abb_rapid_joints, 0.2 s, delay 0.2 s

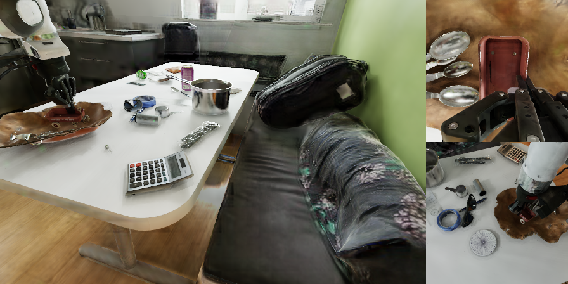R joints 3 20 20 -141 -27 168 91, 449 229 62, 11 7 -99, 70 71 12, 4. Camera 266 -499 319, 67 54 -50, 65 -76 4
MoveAbsJ [2.8,20.5,19.8,-140.8,-27.1,167.7,91.1], vmax, fine, tool0;
g_MoveTo 3.6;

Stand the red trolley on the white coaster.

MoveAbsJ [-5.0,8.7,30.1,-143.1,-12.5,158.9,79.2], vmax, fine, tool0;
g_MoveTo 0.0;
